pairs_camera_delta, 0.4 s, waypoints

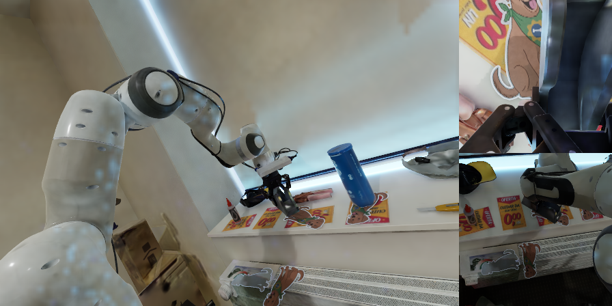R 221 201 792, 42 91 1, -91 42 -5, 54. Camera 400, -45 -89 -4

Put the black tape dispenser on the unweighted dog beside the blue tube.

position x=+38 y=-12 z=-34 rotation rx=-5.8 ry=-15.4 rz=-2.2 grip=-40
